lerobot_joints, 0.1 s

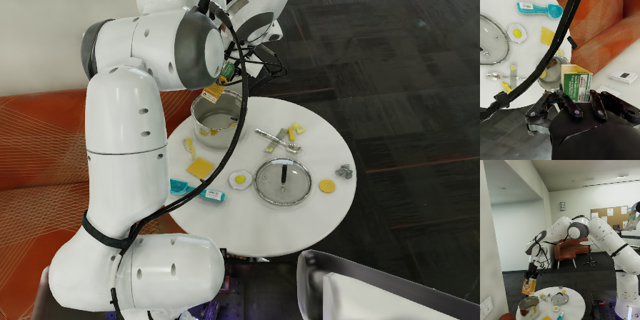R joints 2 38 -22 -92 45 123 -21, 695 -118 263, 17 37 -91, 35 84 41, 50. Camera -302 -147 1125, 62 -1 -78, -2 -100 0
{"j1.pos": 1.7, "j2.pos": 37.8, "j3.pos": -22.3, "j4.pos": -92.2, "j5.pos": 45.1, "j6.pos": 122.7, "j7.pos": -21.3, "grip.pos": 57}

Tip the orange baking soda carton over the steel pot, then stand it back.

{"j1.pos": -7.8, "j2.pos": 41.0, "j3.pos": -16.3, "j4.pos": -89.9, "j5.pos": 56.8, "j6.pos": 117.6, "j7.pos": -31.2, "grip.pos": 12}
